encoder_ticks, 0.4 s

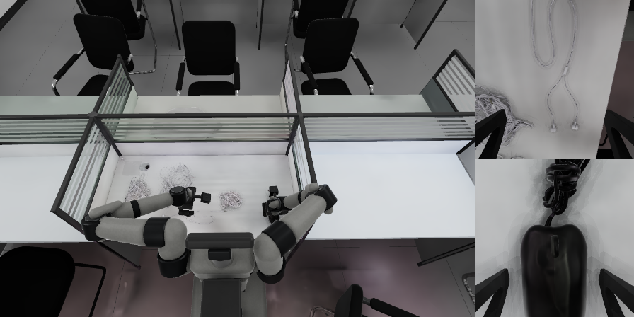R joints -81 42 -126 -94 121 2 19, 321 -242 28, 27 1 -96, 7 -100 1, 79. L joints -55 74 -75 -142 -6 57 -57, 299 174 146, -1 -1 -100, -100 2 1, 89. Camera -199 -37 1302, 55 -2 -83, -2 -100 1
1129,2531,612,980,3422,2072,2270,79,1427,2885,1193,430,1983,2700,1399,89

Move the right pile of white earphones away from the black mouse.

1053,2551,603,935,3438,2111,2268,80,1427,2885,1193,430,1983,2700,1399,89
